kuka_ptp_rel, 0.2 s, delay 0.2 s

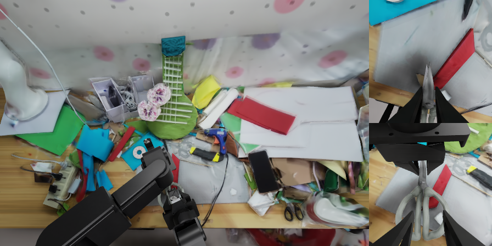R joints -11 1 18 -105 -6 5 65, 458 -59 112, 69 30 -65, 40 -91 1, 40. L joints 66 6 -75 45 81 74 -72, 541 -10 85, -3 -2 -100, 44 -90 0, 17. Camera 384 -88 836, 43 -1 -90, 0 -100 1

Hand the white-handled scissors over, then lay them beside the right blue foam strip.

R: PTP_REL {A1 -4.55, A2 0.04, A3 0.63, A4 2.82, A5 -1.04, A6 -1.68, A7 7.98}
R: GRIP(41.9)
L: PTP_REL {A1 0.38, A2 -4.89, A3 -2.29, A4 4.56, A5 0.98, A6 -1.75, A7 -1.36}
L: GRIP(1.4)
